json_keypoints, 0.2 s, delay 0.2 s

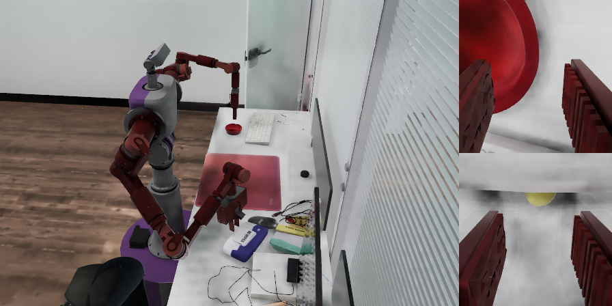R 386 -308 26, 9 -5 -100, -48 -88 0, 28. L 308 563 72, 1 -24 -97, -4 97 -24, 28. Camera 493 -1560 1264, -8 82 -56, 99 10 0
{"right": {"points": [375.6, -302.6, 145.0, 397.4, -287.2, 25.6, 374.6, -329.3, 25.6]}, "left": {"points": [306.5, 591.8, 188.8, 306.6, 586.2, 66.5, 308.8, 539.4, 78.2]}}

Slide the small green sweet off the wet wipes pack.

{"right": {"points": [375.3, -301.6, 135.1, 397.0, -287.9, 15.6, 375.1, -328.2, 15.9]}, "left": {"points": [306.6, 591.8, 188.9, 306.8, 586.2, 66.6, 308.9, 539.5, 78.3]}}
